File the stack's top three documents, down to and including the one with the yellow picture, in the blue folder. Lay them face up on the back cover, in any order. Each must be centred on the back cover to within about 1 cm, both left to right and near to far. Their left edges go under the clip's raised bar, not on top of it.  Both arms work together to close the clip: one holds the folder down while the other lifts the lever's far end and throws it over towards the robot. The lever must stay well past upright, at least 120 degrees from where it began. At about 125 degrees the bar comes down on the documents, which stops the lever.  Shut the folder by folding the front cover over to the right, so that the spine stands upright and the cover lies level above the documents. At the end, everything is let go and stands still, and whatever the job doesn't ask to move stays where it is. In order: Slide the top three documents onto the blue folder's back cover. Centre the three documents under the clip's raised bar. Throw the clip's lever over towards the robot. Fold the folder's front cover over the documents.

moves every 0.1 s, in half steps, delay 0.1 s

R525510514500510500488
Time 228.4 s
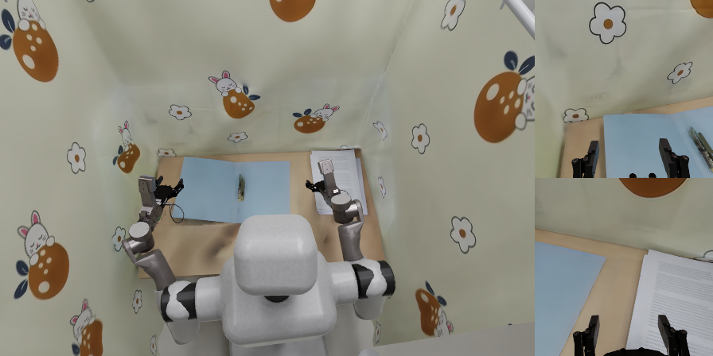C559 R545770412479558578596498527070e574764290 L404739396515528595599502484070e428765273

R550520529498520500488
R564526536496526502492
R542516525498518502500
R542518525500518502487
R554522532500522500487
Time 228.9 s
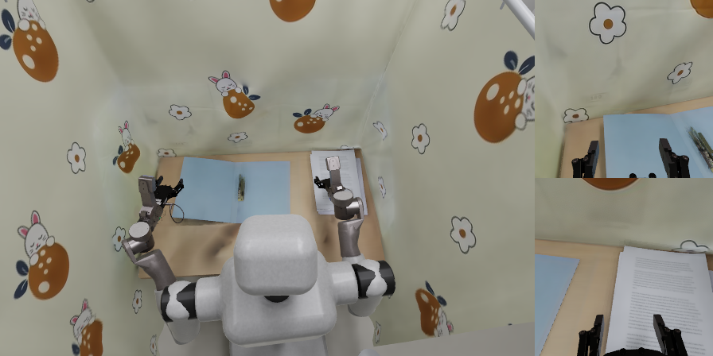C559 R555775418491559580599499512057e569765292 L404739396515528595599502484070e428765273

R564526536496526500491
R540516525498518502500
R540514527500518502487
R554522532498522502488e494498530
R564526536498526502492e496498538
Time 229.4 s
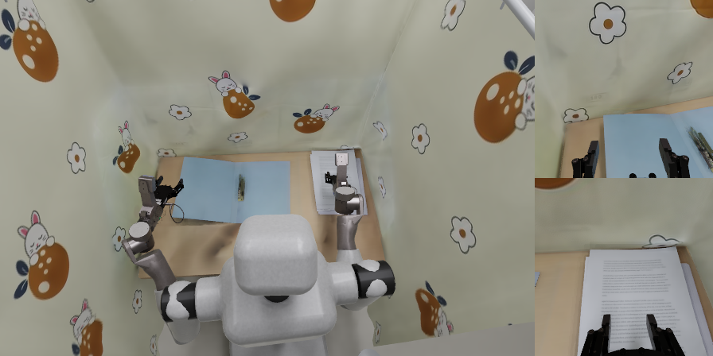C559 R567780425505561579600500494039e563766298 L404739396515528595599502484070e428765273

R544516525498516500500
R540516525498516502487
R552520531498522502487
R562524536498526502491
R540516525500518502500e502494530
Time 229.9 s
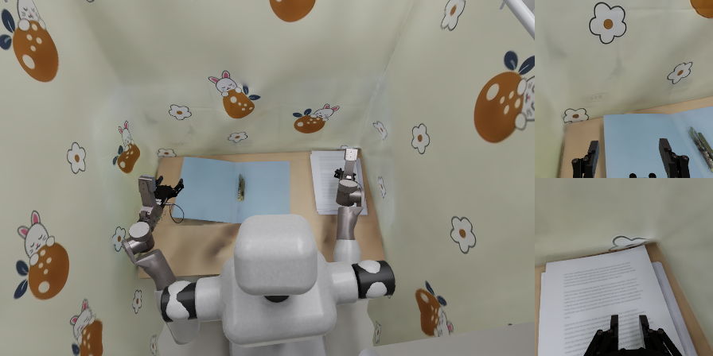C559 R581785433519562576597500476023e561765306 L404739396515528595599502484070e428765273

R540516525498518502487e508492531
R554522530498520498488
R560522538498524500492
R540516525498518502500
R533514522500514502490
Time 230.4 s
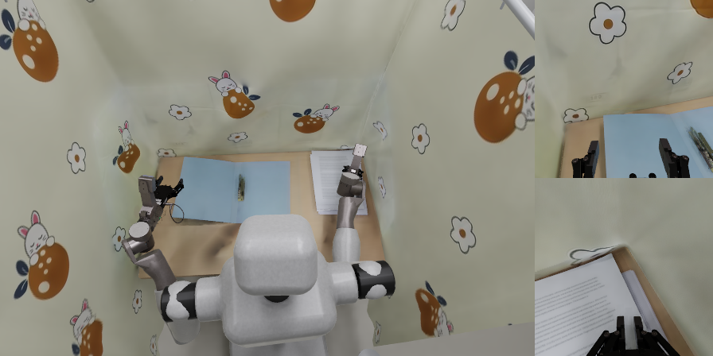C559 R593790439532563570591500459010e560762315 L404739396515528595599502484070e428765273

R537520520500514500490e512488531
R539522519498514500500e516488531
R533514518498512500500
R523510516498510502500
R517512511
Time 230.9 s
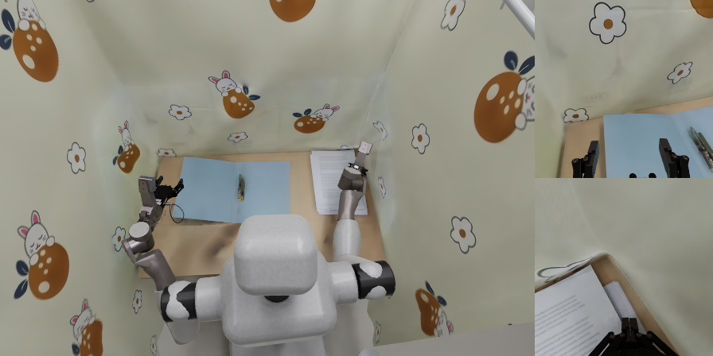C559 R601794444539564566586500449000e561760322 L404739396515528595599502484070e428765273

R512514507
R510516503e520500499
R510514503e522500497
R512514503
R508514503
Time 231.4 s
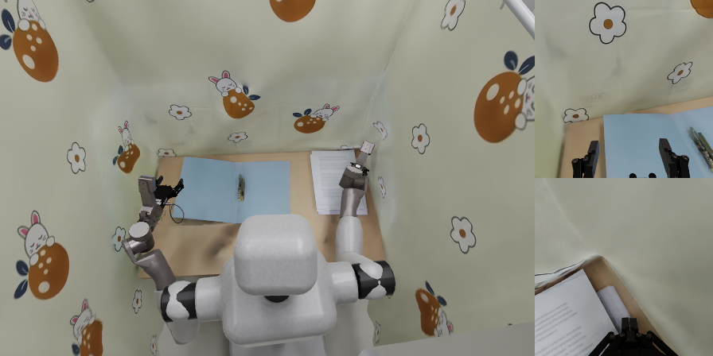C559 R604797446540565565585501447000e564759324 L404739396515528595599502484070e428765273

R504510502
R502504502
hold
hold
hold
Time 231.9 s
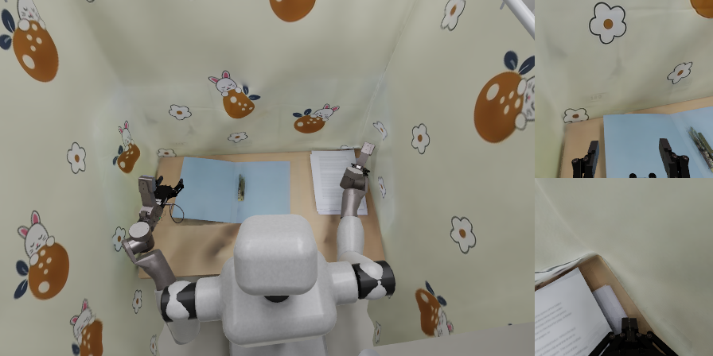C559 R604799446540565565585500447000e565759324 L404739396515528595599502484070e428765273

R500506502
R500512500
R500512500
R500512500
R500512498
R500512498
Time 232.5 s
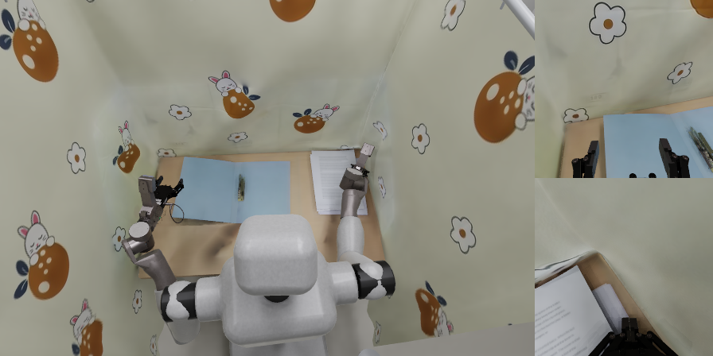C559 R604801446540565565585501447000e565758324 L404739396515528595599502484070e428765273

R500512498
R500512498
R500510496
R498510496
R498510496
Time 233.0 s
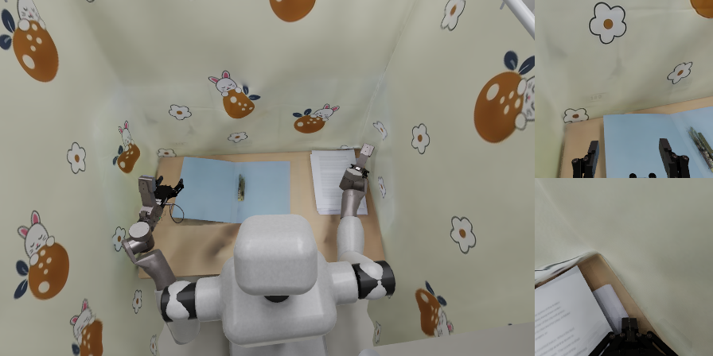C559 R605802447540564566585501447000e565758324 L404739396515528595599502484070e428765273

R498510496e508502497
R498510496e508502495
R498510496
R500508494
R498508494
R498508494
R498508496
R498508496
R498508496
R498500496
R500492496
